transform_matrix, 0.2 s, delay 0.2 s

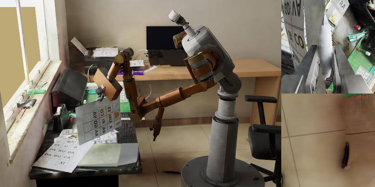R 453 -435 -354, 22 1 -98, 1 -100 -1, 84. L 744 317 260, 42 -36 -83, 64 -54 55, 8. Base. Camera 484 1894 863, 3 -94 -34, -100 -3 0
right matrix: 0.976 0.010 0.219 0.453 0.009 -1.000 0.007 -0.435 0.219 -0.005 -0.976 -0.354; gripper: 0.084
left matrix: 0.648 0.636 0.419 0.744 0.761 -0.541 -0.358 0.317 -0.001 0.551 -0.835 0.260; gripper: 0.008
base: 0.000 0.000 0.000

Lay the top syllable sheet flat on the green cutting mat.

right matrix: 0.976 0.010 0.220 0.453 0.008 -1.000 0.006 -0.435 0.220 -0.004 -0.976 -0.354
left matrix: 0.649 0.637 0.417 0.744 0.761 -0.541 -0.358 0.317 -0.002 0.549 -0.836 0.260; gripper: 0.000
base: 0.007 -0.019 -0.036
